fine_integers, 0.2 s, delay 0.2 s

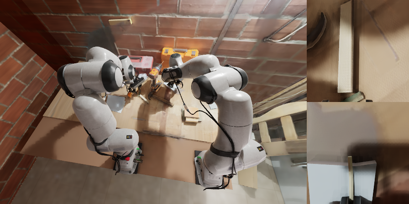R 612 5 28, 0 1 -100, -85 53 0, 9. L 492 309 67, -11 -14 -98, -79 61 0, 41. Camera -99 20 929, 49 13 -86, 14 -99 -7
61203,525,2806,-15180,27426,45,870,49187,30945,6692,13156,-26777,1158,4056

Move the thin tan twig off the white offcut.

60929,274,5195,-15223,27497,85,0,49186,30939,6678,13157,-26775,1162,3985
